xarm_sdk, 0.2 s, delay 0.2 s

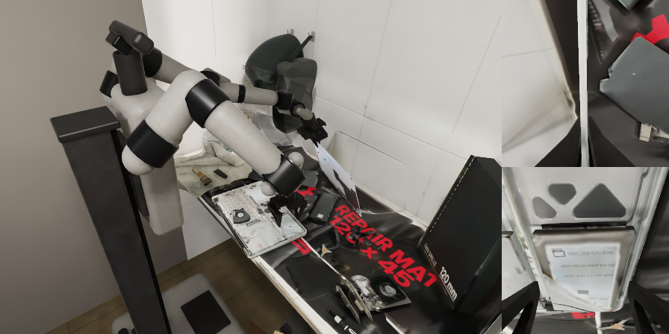R 361 -178 42, -2 -19 -98, 99 -14 1, 75. L 644 -19 176, 32 -24 -92, -87 31 -38, 4. Camera -199 -740 802, 48 67 -56, 81 -58 0
right.set_servo_cartesian([361.3, -178.1, 41.5, 179.6, 11.3, 81.7])
right.set_gripper_position(706)
left.set_servo_cartesian([643.8, -19.4, 175.6, -157.3, -6.5, -112.1])
left.set_gripper_position(42)

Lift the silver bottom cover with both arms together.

right.set_servo_cartesian([367.3, -183.0, 107.0, 178.6, 10.4, 81.5])
left.set_gripper_position(0)
